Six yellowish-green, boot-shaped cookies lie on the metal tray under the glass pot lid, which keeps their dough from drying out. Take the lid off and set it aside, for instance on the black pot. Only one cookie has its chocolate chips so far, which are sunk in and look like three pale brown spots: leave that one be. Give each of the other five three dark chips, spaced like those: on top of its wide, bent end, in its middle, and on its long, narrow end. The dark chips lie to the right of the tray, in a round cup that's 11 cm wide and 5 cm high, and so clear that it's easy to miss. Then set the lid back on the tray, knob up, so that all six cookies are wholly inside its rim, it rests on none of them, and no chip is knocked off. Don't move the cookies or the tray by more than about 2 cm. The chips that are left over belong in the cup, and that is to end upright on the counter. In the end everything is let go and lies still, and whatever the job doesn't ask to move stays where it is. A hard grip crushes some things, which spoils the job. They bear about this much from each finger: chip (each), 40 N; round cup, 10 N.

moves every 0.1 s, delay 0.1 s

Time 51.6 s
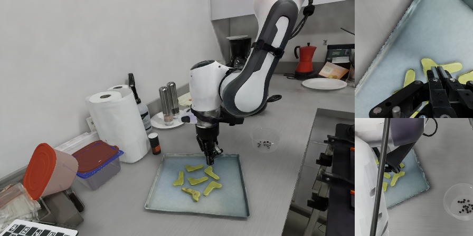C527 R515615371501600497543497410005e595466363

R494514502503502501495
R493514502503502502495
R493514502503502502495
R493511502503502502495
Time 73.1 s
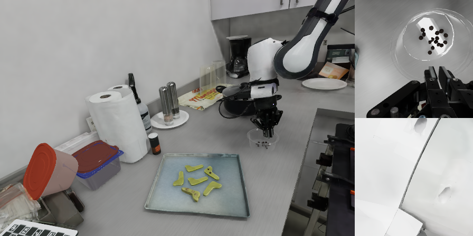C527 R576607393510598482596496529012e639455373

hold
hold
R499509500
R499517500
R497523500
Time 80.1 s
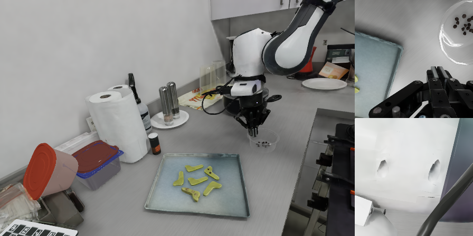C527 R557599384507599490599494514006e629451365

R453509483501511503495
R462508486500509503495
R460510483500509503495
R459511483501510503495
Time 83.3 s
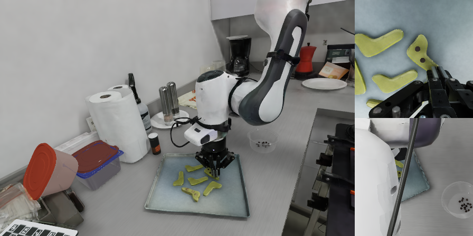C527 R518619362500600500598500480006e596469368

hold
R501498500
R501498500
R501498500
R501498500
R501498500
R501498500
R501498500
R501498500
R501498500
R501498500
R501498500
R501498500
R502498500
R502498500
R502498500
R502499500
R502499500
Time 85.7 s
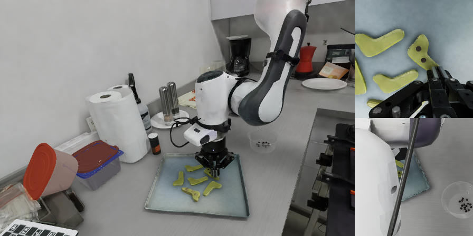C527 R518619362500600500598500480006e595470368

R500500500499500500507
R500499500499500500507
R500498500
R500493500
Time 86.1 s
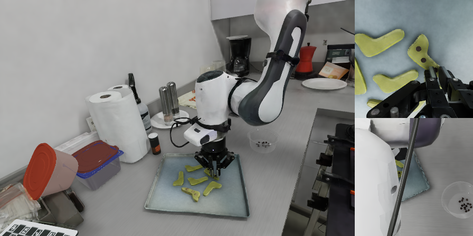C527 R518619362500600500598500480012e596469368

R501489500
R505472502
R510457505
R523458514498503499500
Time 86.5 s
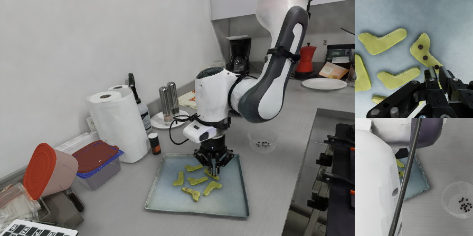C527 R517614362499600499598501479012e599466367

R535464522498506500500
R544475526497508500500
R547484527495508500500
R544489525495508502500
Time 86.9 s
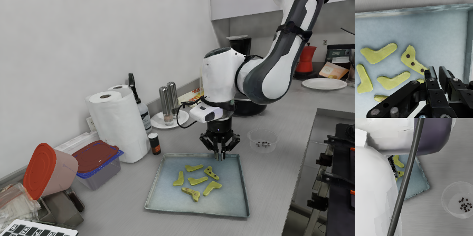C527 R525606368499600498596500472012e608459366

R541491525494508503500
R527493516496505503500
R526492516496505504500
R526492517496506504500
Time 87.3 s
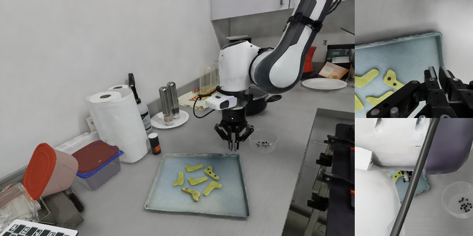C527 R539604377499600493593499463012e618455367

R530491522496507504500
R523492519497505504500
R524491520497505504500
R525491520497505505500
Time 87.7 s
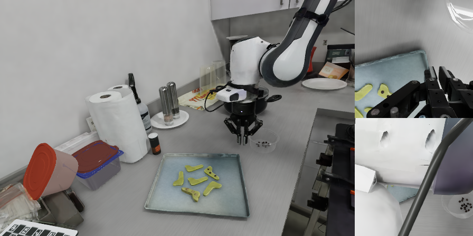C527 R547603382497599490590498456012e624453367

R529490524497507505500
R522491520498505504500
R523492522498505504500
R522492521498505504500
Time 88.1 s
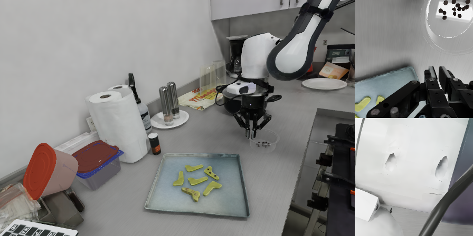C527 R557602388495599487586498449012e631451367

R522491522498505505500
R521492521498505504500
R514499517499503504500
R507505512499502503500
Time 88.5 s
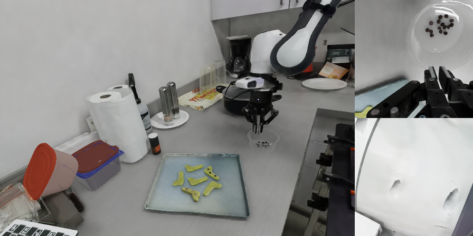C527 R565601394492598484583498444012e636451367

R501508508500500503500
R496509507500500503500
R494510506500499504500
R492511506500499504500
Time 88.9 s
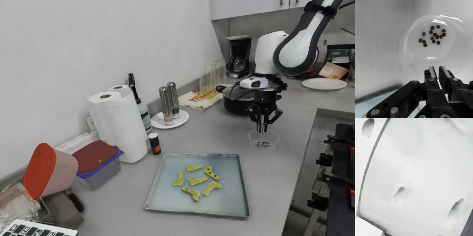C527 R569603395492598484581497441012e638451368

R492512507500498504500
R493512507500498504500
R492511507500498503500
R490508507501498503500
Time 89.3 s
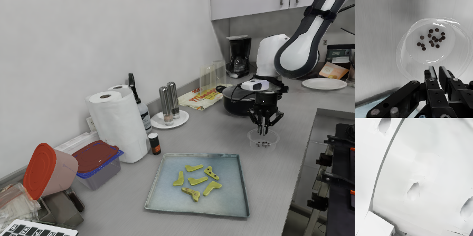C527 R571606396491598483580497440012e638452369

R489505507501498503500
R488503508501498503500
R488502508501498503500
R488502508501498503500
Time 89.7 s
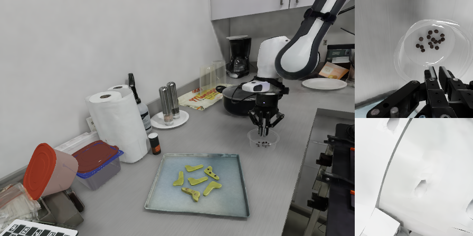C527 R571607396491598483580497440012e638453370

R490502506501498503500
R493503504
R496502502
R499501501
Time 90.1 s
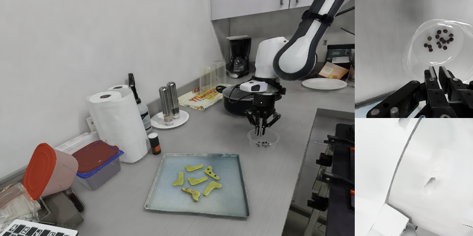C527 R568607397488598484581500441012e637454372

hold
hold
hold
hold
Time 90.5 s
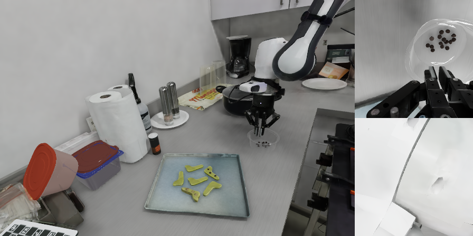C527 R568607398488598484581500442012e637455373

hold
hold
hold
hold
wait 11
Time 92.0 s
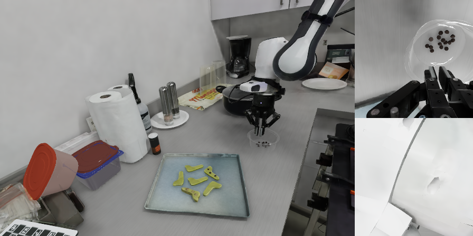C527 R568607398488598484581500442012e637454372

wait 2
R501509500503501498500
R502518500506501495500
R503524500506501495500
R500526498504501496500
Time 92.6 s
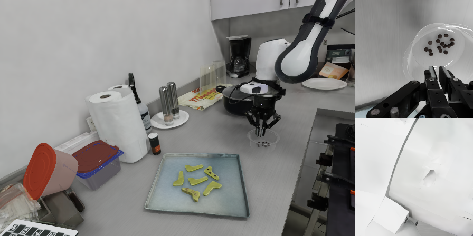C527 R569610398491599488582500443012e635455372

R498520498502501497500
R497519499
R497520500
R496518501
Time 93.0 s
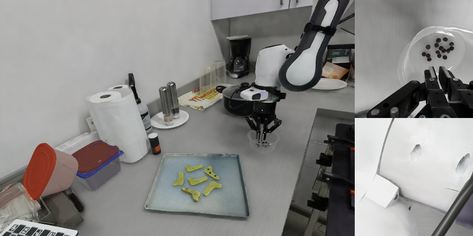C527 R570613397493599490582500443012e630456373

R496518501
R495518501
R495518501
R495518501
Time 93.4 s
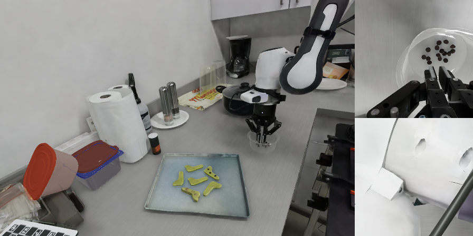C527 R570616397493599491582500443012e629457374

R495517501
R496517501
R496516501
R496515500
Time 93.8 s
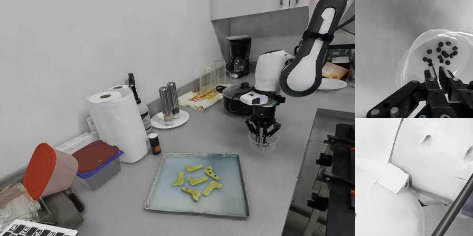C527 R570618397493599490582500443012e628459376

R496514500
R496513500
R497512500
R497511500
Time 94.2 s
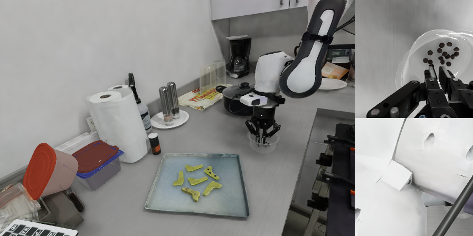C527 R570618397493599490582500443012e627460377

R497511500
R497510500
R497507500
R498504500
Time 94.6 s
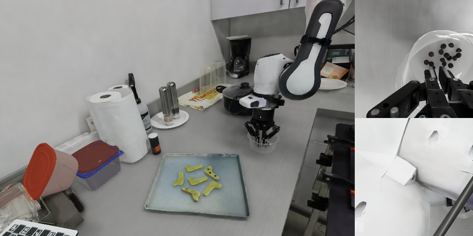C527 R569620397493599490581500442012e627461378

hold
hold
hold
R501499500500500500488
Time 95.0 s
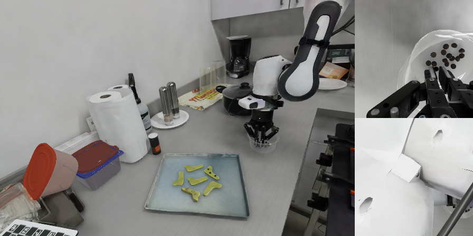C527 R569621397493599490581499442012e626462379

R501499500500500500488
R501499500500500500490
R501499499500500500495
R501499499500500500495
